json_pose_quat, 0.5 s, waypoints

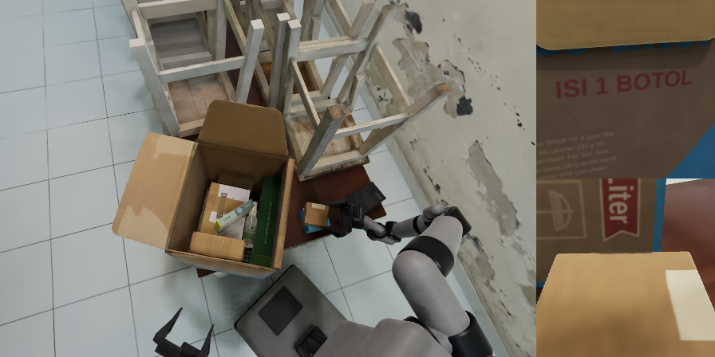R 324 -298 105, 79 61 -8, 61 -79 1, 87. L 372 226 266, 35 -93 10, -93 -36 0, 89. Base. Camera 346 98 1068, 22 -33 -92, -69 -72 9
{"right": {"position": [0.324, -0.298, 0.105], "rotation": [0.213, -0.695, -0.241, -0.643], "gripper": 0.087}, "left": {"position": [0.372, 0.226, 0.266], "rotation": [0.423, 0.552, -0.378, 0.611], "gripper": 0.089}, "base": [0.000, 0.000, 0.000]}

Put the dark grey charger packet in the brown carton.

{"right": {"position": [0.310, -0.301, 0.133], "rotation": [0.214, -0.695, -0.242, -0.643], "gripper": 0.088}, "left": {"position": [0.372, 0.226, 0.267], "rotation": [0.424, 0.554, -0.376, 0.610]}}
